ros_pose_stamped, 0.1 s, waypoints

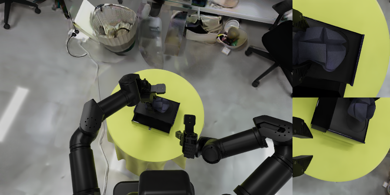R 351 -159 141, 42 -3 -91, -8 -100 -1, 38. L 533 -12 96, -4 -31 -95, -99 12 0, 62. Camera 71 42 1279, 40 0 -92, -2 -100 -1
right_pose: {position: {x: 0.3515, y: -0.1592, z: 0.1406}, orientation: {x: 0.975, y: -0.042, z: 0.217, w: 0.005}}
right_gripper: {position: 0.0377}
left_pose: {position: {x: 0.5330, y: -0.0120, z: 0.0957}, orientation: {x: 0.653, y: -0.740, z: 0.105, w: 0.118}}
left_gripper: {position: 0.0616}

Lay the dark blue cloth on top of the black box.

right_pose: {position: {x: 0.3509, y: -0.1583, z: 0.1400}, orientation: {x: 0.975, y: -0.040, z: 0.217, w: 0.004}}
right_gripper: {position: 0.0385}
left_pose: {position: {x: 0.5330, y: -0.0120, z: 0.0957}, orientation: {x: 0.657, y: -0.737, z: 0.107, w: 0.115}}
left_gripper: {position: 0.0642}
